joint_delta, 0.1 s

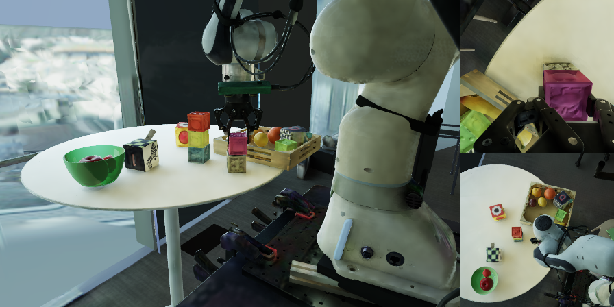R joints -24 3 -2 -148 1 150 26, 404 -193 97, 0 0 -100, 77 64 0, 49. Camera -82 476 325, 58 -75 -31, -79 -61 0

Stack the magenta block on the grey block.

R501514500507504505504460
